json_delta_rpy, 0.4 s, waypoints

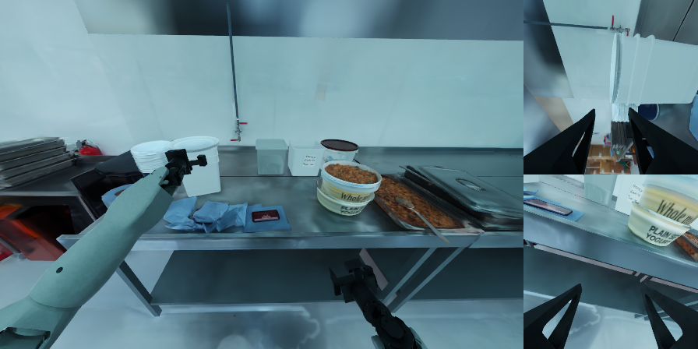R 452 -242 30, 94 2 -33, 11 -95 28, 90. L 758 402 336, 97 22 -4, -2 -7 -100, 50. Base. Camera 149 60 583, 87 -1 -48, 0 -100 1

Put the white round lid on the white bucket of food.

{"right": {"grip": 0.99}, "left": {"position": {"x": 37.6, "y": 11.2, "z": 19.9}, "rotation": {"roll": 3.7, "pitch": -0.5, "yaw": 1.9}, "grip": 0.50}}
